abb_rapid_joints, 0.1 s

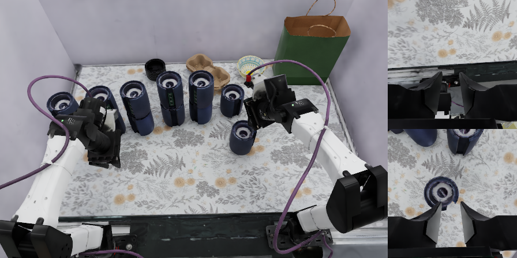R joints 14 79 66 -36 -8 -8, 341 -200 175, 60 28 -75, 43 -90 1, 34. L joints -10 72 72 -75 3 -8, 208 253 187, 26 -10 -96, -6 -99 9, 34. Camera -178 11 952, 54 -1 -84, -6 -100 -3
T_ROB_R: MoveAbsJ [14.3,79.4,66.0,-35.8,-7.7,-8.3], vmax, fine, tool0;
T_ROB_R: g_MoveTo 34.5;
T_ROB_L: MoveAbsJ [-10.3,72.0,72.3,-74.8,3.0,-7.6], vmax, fine, tool0;
T_ROB_L: g_MoveTo 33.8;

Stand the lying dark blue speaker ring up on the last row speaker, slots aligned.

T_ROB_R: MoveAbsJ [10.7,82.2,65.2,-30.3,-19.8,-24.4], vmax, fine, tool0;
T_ROB_R: g_MoveTo 35.0;
T_ROB_L: g_MoveTo 34.4;
